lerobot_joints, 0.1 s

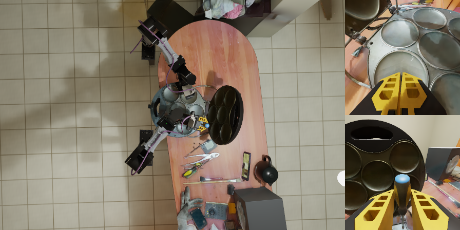R joints 51 74 31 35 66 8, 312 -165 235, 96 -26 -6, -26 -97 0, 25. L joints -46 90 38 7 16 16, 235 4 72, 28 -68 -68, -93 -37 -1, 0. Camera 88 -131 1990, 3 1 -100, 100 2 3
{"right_j1.pos": 51.1, "right_j2.pos": 74.2, "right_j3.pos": 31.0, "right_j4.pos": 35.0, "right_j5.pos": 65.7, "right_j6.pos": 7.9, "right_grip.pos": 27, "left_j1.pos": -46.0, "left_j2.pos": 89.8, "left_j3.pos": 38.2, "left_j4.pos": 6.9, "left_j5.pos": 15.7, "left_j6.pos": 15.9, "left_grip.pos": 0}

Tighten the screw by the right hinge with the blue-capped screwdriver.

{"right_j1.pos": 50.1, "right_j2.pos": 69.7, "right_j3.pos": 30.0, "right_j4.pos": 36.0, "right_j5.pos": 62.3, "right_j6.pos": 6.5, "right_grip.pos": 0, "left_j1.pos": -45.8, "left_j2.pos": 90.1, "left_j3.pos": 37.8, "left_j4.pos": 4.5, "left_j5.pos": 14.8, "left_j6.pos": 15.8, "left_grip.pos": 0}
